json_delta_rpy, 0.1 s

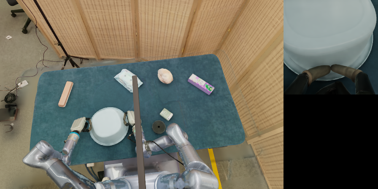R 395 87 39, 3 63 -77, 100 -1 3, 0, tips 7 103 104, -4 109 139, -13 81 90, -30 76 87, -48 78 84. L 380 299 42, 4 -65 -76, 100 4 2, 0, tips 2 98 106, 22 107 135, 29 76 97, 41 77 77, 57 76 69. Camera 19 -9 1231, 42 -3 -91, -9 -100 -1

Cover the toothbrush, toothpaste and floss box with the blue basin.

{"right": {"position": {"x": 1.7, "y": -3.0, "z": -1.0}, "rotation": {"roll": -0.2, "pitch": -0.1, "yaw": -0.7}}, "left": {"position": {"x": 0.9, "y": 3.1, "z": -0.2}, "rotation": {"roll": 0.5, "pitch": -0.3, "yaw": 0.2}}}
